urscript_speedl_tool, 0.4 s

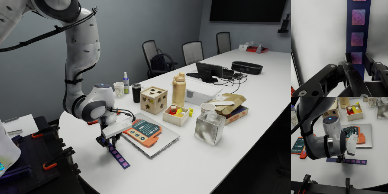R -187 615 674, 0 100 0, -79 1 -61, 27. Camera 629, -1 44 90, 100 2 0

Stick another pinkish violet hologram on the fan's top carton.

speedl(in_tool([0.002, -0.002, -0.001, 0.00, 0.00, -0.01]), a=5)
rq_move(255)
